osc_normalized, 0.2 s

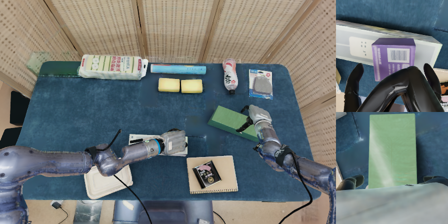R 496 -346 85, 2 49 -87, 92 -36 -18, 97, tips -12 76 137, -18 158 142, -26 78 90, -36 77 70, -51 84 61. L 386 -25 114, -2 14 -99, 14 -98 -14, 96, tips 27 69 135, 39 152 139, 37 73 85, 46 78 65, 62 74 56. Camera 230 -13 859, 36 0 -93, 3 -100 1

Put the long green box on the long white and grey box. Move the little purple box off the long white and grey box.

[-0.004, 0.002, -0.032, 0.000, 0.000, 0.000, -1.00, 0.000, 0.000, 0.000, 0.000, 0.000, 0.000, 0.000, 0.000, 0.000, 0.000, 0.000, 0.000, 0.000, 0.000, 0.000, 0.002, -0.003, -0.032, -0.001, 0.008, 0.009, -1.00, 0.000, 0.000, 0.000, 0.000, 0.000, 0.000, 0.000, 0.000, 0.000, 0.000, 0.000, 0.000, 0.000, 0.000, 0.000]
